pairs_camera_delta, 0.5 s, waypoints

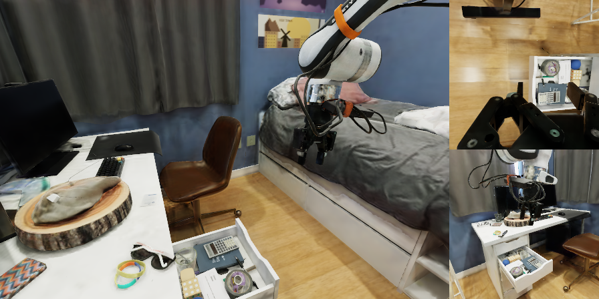R 254 39 644, -10 98 16, -91 -2 -41, 68. Camera 524, -2 -92 -39

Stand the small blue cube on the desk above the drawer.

position x=-151 y=+146 z=+57 rotation rx=+3.5 ry=+0.6 rz=+2.3 grip=-1
